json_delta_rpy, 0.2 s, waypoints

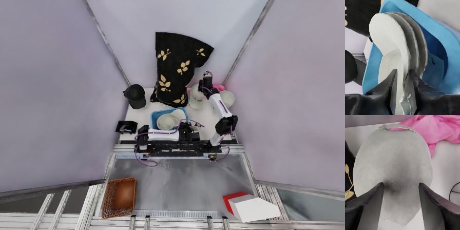R 496 -242 286, 87 -13 -48, -14 -99 1, 50. L 171 -41 210, 91 -9 -40, -40 -45 -80, 17. Camera -166 17 955, 49 3 -87, 1 -100 -3

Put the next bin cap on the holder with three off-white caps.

{"right": {"position": {"x": -1.8, "y": -0.3, "z": -1.0}, "rotation": {"roll": -0.4, "pitch": 0.3, "yaw": 0.4}}, "left": {"position": {"x": 2.1, "y": -1.9, "z": 0.6}, "rotation": {"roll": 0.1, "pitch": 0.0, "yaw": 0.1}, "grip": 0.11}}
